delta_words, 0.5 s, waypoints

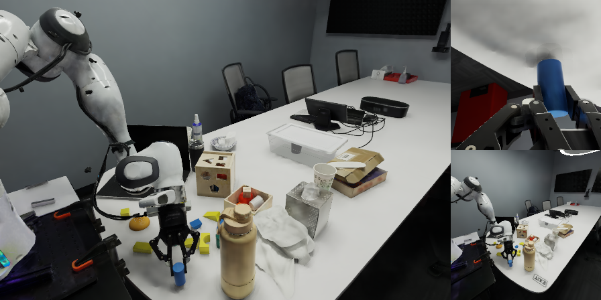R -132 590 485, 14 79 -60, 97 0 23, 30. Camera 648, -1 44 90, 100 1 0

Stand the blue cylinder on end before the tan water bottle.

R left 2 down 11 near 12 tipnear 5 cw 2 close 30
